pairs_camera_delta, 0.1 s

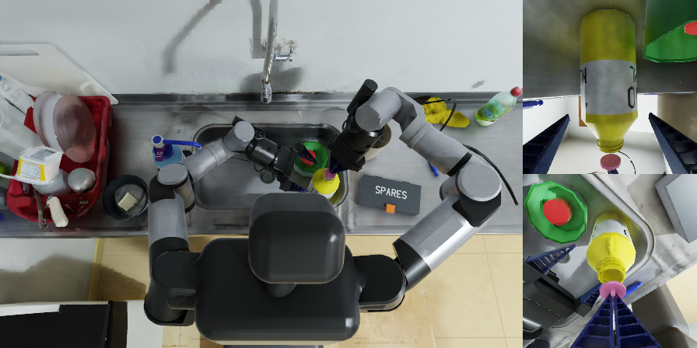R 218 -10 1038, -20 48 86, 65 72 -25, 4. L 165 8 1135, 84 43 33, 34 -89 30, 102. Camera 1218, 0 -33 -94

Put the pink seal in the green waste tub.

R: position x=+0 y=+0 z=+0 rotation rx=+0.1 ry=-0.1 rz=+0.0 grip=-4 | L: position x=-2 y=+9 z=-1 rotation rx=+3.0 ry=+3.4 rz=-0.7 grip=+1
